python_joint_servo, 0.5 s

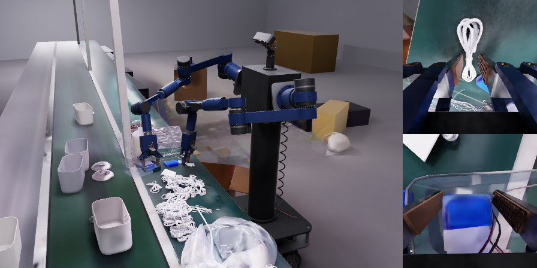R joints -9 88 -19 122 64 -86, 579 -61 12, 1 34 -94, 96 27 11, 74. L joints -2 103 -43 86 -65 -20, 386 -87 16, 11 -13 -98, 77 63 0, 26. Camera 938 1677 851, -32 -88 -34, -94 34 0
right.servo_j([-0.149, 1.541, -0.328, 2.128, 1.117, -1.494])
right.gripper.move(0.074)
left.servo_j([-0.028, 1.796, -0.747, 1.503, -1.137, -0.347])
left.gripper.move(0.026)

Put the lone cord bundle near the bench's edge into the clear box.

right.gripper.move(0.070)
left.servo_j([-0.033, 1.797, -0.744, 1.498, -1.140, -0.346])
left.gripper.move(0.003)
